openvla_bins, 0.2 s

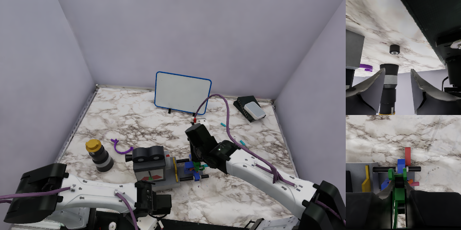R 94 157 743, -12 -2 99, 99 -11 12, 15. L -183 325 695, -31 42 85, -62 59 -52, 44. Camera 810, 3 -63 -78

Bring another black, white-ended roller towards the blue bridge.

128 127 129 129 128 129 0 126 131 135 128 127 128 129
